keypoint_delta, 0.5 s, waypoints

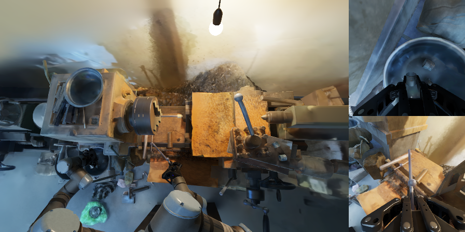R -172 1139 -50, -36 74 56, 73 -15 67, 11. L -709 1143 -14, -7 99 12, 48 14 -87, 29. Camera 1050, -13 97 23, 99 13 0

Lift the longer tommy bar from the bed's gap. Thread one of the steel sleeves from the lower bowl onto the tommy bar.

R439439489441443505406430495 L500500500486496525514504475
